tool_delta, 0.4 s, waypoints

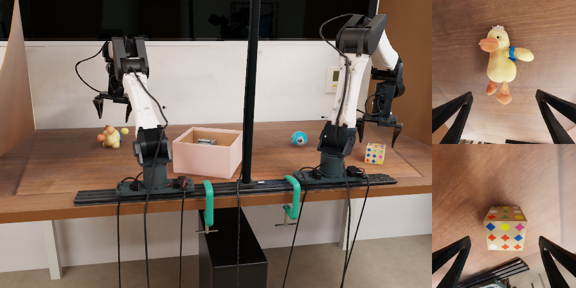R 539 352 1137, -1 100 -1, 88 1 -48, 93. L -377 307 1281, -17 99 -2, 98 17 5, 92. Camera 422, 0 30 95, 100 0 0

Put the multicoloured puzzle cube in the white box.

R500500533500501498500 L500500500500500500501
